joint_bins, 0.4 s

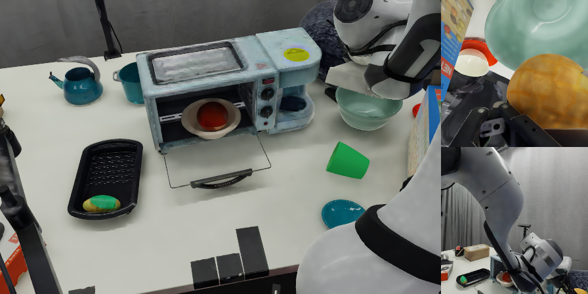R joints -35 32 12 -107 -86 158 96, 667 -304 152, 40 -51 -76, 73 68 -7, 71. Camera -109 197 722, 72 -9 -69, -15 -99 -4

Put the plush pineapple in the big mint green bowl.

128 129 128 129 128 128 130 91
